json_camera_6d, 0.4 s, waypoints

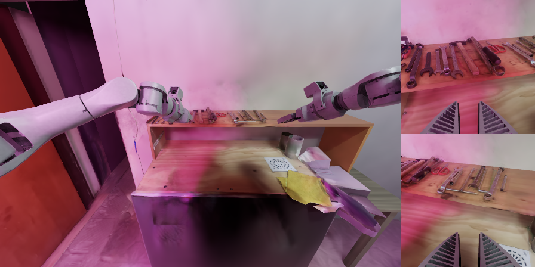R 385 -59 687, -21 17 96, 97 -11 23, 27. L -67 -68 735, 21 9 97, 97 9 -22, 27. Base. Camera 611, -1 -91 -41
{"right": {"position": [0.385, -0.059, 0.687], "rotation": [-0.143, -0.980, 0.138, 0.968, -0.110, 0.227], "gripper": 0.027}, "left": {"position": [-0.067, -0.068, 0.735], "rotation": [0.109, -0.992, 0.065, 0.972, 0.093, -0.216], "gripper": 0.027}, "base": [0.000, 0.000, 0.000]}

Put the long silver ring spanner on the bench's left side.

{"right": {"position": [0.385, -0.059, 0.687], "rotation": [-0.145, -0.980, 0.137, 0.967, -0.111, 0.229], "gripper": 0.027}, "left": {"position": [-0.067, -0.068, 0.735], "rotation": [0.110, -0.992, 0.065, 0.972, 0.093, -0.216], "gripper": 0.028}, "base": [0.020, -0.003, -0.001]}
